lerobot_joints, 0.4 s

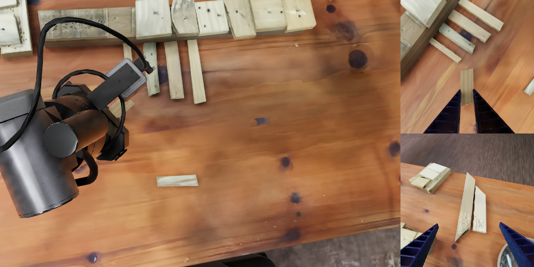R joints -22 -39 -9 -104 -46 68 -97, 533 -321 189, 76 21 -61, 27 -96 1, 103. L joints -59 74 -81 -122 51 40 66, 335 148 55, 28 -37 -88, -82 -57 -2, 22. Camera 186 162 844, 12 -18 -98, -15 -97 16
{"right_j1.pos": -22.2, "right_j2.pos": -38.9, "right_j3.pos": -9.4, "right_j4.pos": -103.8, "right_j5.pos": -46.2, "right_j6.pos": 68.2, "right_j7.pos": -96.9, "right_grip.pos": 100, "left_j1.pos": -58.9, "left_j2.pos": 73.9, "left_j3.pos": -81.3, "left_j4.pos": -121.7, "left_j5.pos": 50.7, "left_j6.pos": 39.8, "left_j7.pos": 66.3, "left_grip.pos": 21}

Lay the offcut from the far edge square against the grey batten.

{"right_j1.pos": -22.2, "right_j2.pos": -38.9, "right_j3.pos": -9.4, "right_j4.pos": -103.8, "right_j5.pos": -46.2, "right_j6.pos": 68.2, "right_j7.pos": -96.9, "right_grip.pos": 100, "left_j1.pos": -55.2, "left_j2.pos": 70.8, "left_j3.pos": -76.5, "left_j4.pos": -117.5, "left_j5.pos": 44.3, "left_j6.pos": 44.8, "left_j7.pos": 49.3, "left_grip.pos": 0}
